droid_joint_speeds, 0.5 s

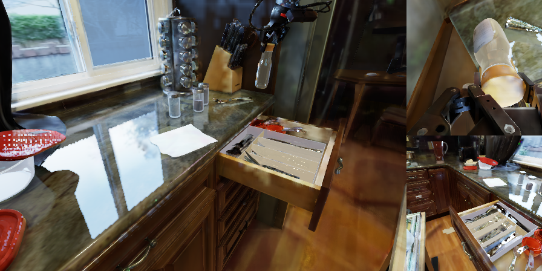R joints -8 16 -17 -92 10 129 -15, 685 -279 216, 34 -10 -93, 25 97 -1, 51. Camera 209 605 321, 61 -63 -47, -72 -69 0

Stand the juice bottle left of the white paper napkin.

[0.26, -0.26, 0.06, -0.35, -0.19, 0.12, 0.28, 0.88]
